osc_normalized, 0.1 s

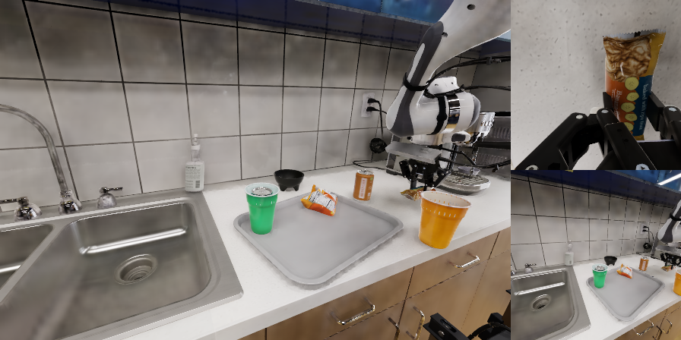R 534 -331 58, 5 -18 -98, 99 11 3, 35. Camera 83 388 332, 91 -30 -30, -31 -95 0

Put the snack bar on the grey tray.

[-0.001, 0.002, -0.003, 0.000, 0.000, 0.000, 0.19]
